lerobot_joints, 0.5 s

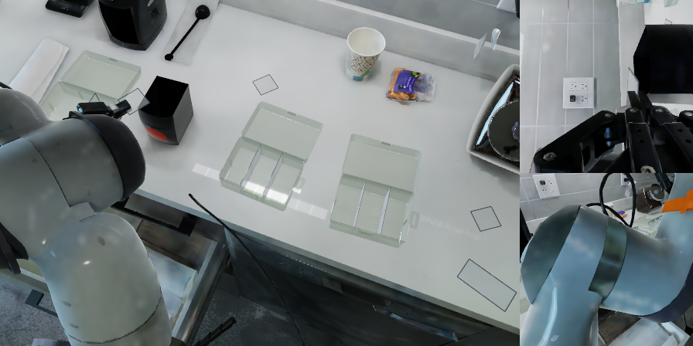R joints 15 30 34 -124 -96 75 59, 540 184 142, 68 -74 -1, 0 1 -100, 1. Camera -1 -151 962, 45 4 -89, 9 -100 0
{"j1.pos": 15.2, "j2.pos": 29.8, "j3.pos": 34.4, "j4.pos": -123.7, "j5.pos": -95.8, "j6.pos": 74.7, "j7.pos": 58.5, "grip.pos": 2}

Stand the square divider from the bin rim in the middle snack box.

{"j1.pos": -1.9, "j2.pos": -5.0, "j3.pos": 35.1, "j4.pos": -145.7, "j5.pos": -89.1, "j6.pos": 119.9, "j7.pos": 49.6, "grip.pos": 0}
